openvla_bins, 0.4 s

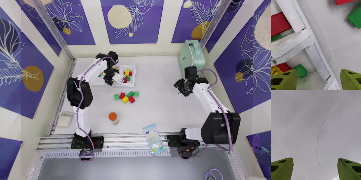R 308 -7 845, 1 11 99, 71 70 -8, 50. L -163 -69 906, 4 42 91, -47 81 -35, 48. Camera 853, -1 -51 -86

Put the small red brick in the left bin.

128 128 128 128 128 128 138 162 158 123 118 136 151 134
